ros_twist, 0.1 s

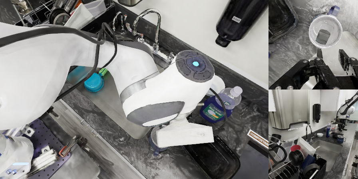R 443 -385 197, 1 -1 -100, -71 71 -1, 35. Camera 242 -416 781, 35 30 -89, 65 -76 0

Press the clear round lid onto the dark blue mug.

finished: true
